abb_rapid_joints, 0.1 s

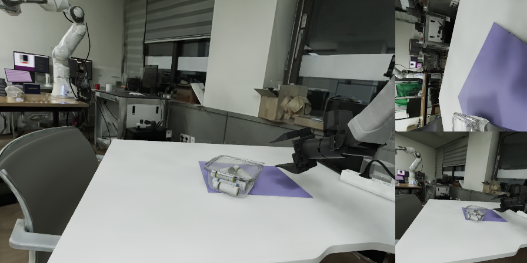R joints -16 133 79 31 -24 69, 588 -59 111, 92 16 -36, -31 -25 -92, 74. Camera -7 384 300, 94 -27 -20, -25 -96 11
MoveAbsJ [-16.1,132.9,79.0,30.7,-23.9,68.8], vmax, fine, tool0;
g_MoveTo 74.0;

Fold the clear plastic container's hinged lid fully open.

MoveAbsJ [-15.9,134.7,79.4,32.4,-23.3,70.8], vmax, fine, tool0;
